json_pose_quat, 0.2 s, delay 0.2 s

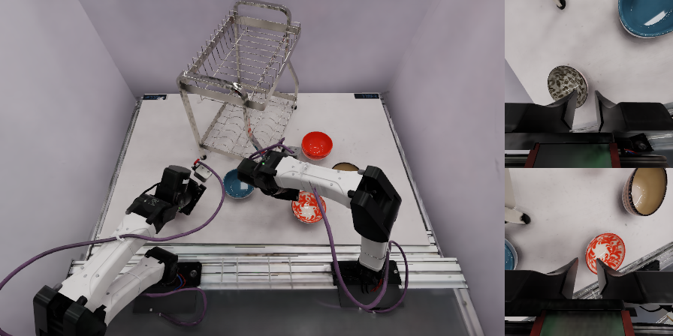R 232 -87 101, 45 -44 -78, -32 -89 32, 36. L 219 256 98, 61 -6 -79, -48 -82 -31, 37. Camera -123 24 856, 51 2 -86, 0 -100 -3
{"right": {"position": [0.232, -0.087, 0.101], "rotation": [0.203, 0.936, -0.115, 0.263], "gripper": 0.036}, "left": {"position": [0.219, 0.256, 0.098], "rotation": [0.068, -0.899, 0.291, -0.320], "gripper": 0.037}}

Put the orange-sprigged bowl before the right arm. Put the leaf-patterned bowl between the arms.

{"right": {"position": [0.225, -0.095, 0.060], "rotation": [0.199, 0.937, -0.116, 0.262]}, "left": {"position": [0.222, 0.267, 0.057], "rotation": [0.067, -0.900, 0.291, -0.318], "gripper": 0.036}}
